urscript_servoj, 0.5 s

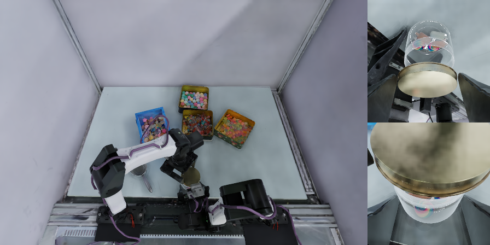R joints 97 115 33 34 82 47, 128 4 19, 97 21 -11, 22 -98 2, 84. L joints -56 99 78 -71 -1 -112, 153 24 107, -1 2 -100, 84 -55 -2, 83. Camera -159 30 951, 56 0 -83, 0 -100 0
servoj([1.6974, 2.0141, 0.5819, 0.5942, 1.4301, 0.8120]) # right
rq_move(1) # right
servoj([-0.9702, 1.7312, 1.3580, -1.2305, -0.0119, -1.9625]) # left
rq_move(5) # left

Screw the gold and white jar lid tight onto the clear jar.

servoj([1.6671, 2.0255, 0.5524, 0.7673, 1.3964, 0.6800]) # right
rq_move(0) # right
servoj([-0.9702, 1.7312, 1.3605, -1.2305, -0.0119, -1.9625]) # left
rq_move(62) # left
